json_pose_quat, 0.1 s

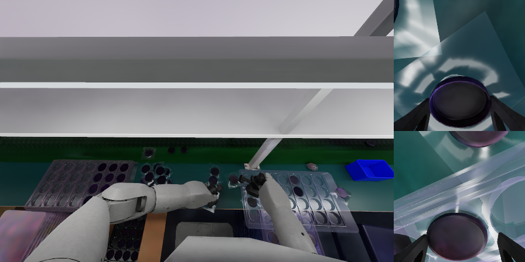R 374 -292 37, 1 1 -100, 91 -41 1, 74. L 311 -4 18, 1 -1 -100, -82 -58 0, 63. Base. Camera 164 59 1012, 56 2 -83, 2 -100 -1
{"right": {"position": [0.374, -0.292, 0.037], "rotation": [0.002, -0.839, -0.544, -0.010], "gripper": 0.074}, "left": {"position": [0.311, -0.004, 0.018], "rotation": [0.003, 0.888, -0.459, 0.005], "gripper": 0.063}, "base": [0.000, 0.000, 0.000]}

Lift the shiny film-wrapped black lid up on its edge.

{"right": {"position": [0.373, -0.291, 0.036], "rotation": [0.005, -0.839, -0.544, -0.006], "gripper": 0.075}, "left": {"position": [0.310, -0.005, 0.020], "rotation": [0.001, 0.887, -0.461, 0.007], "gripper": 0.050}}
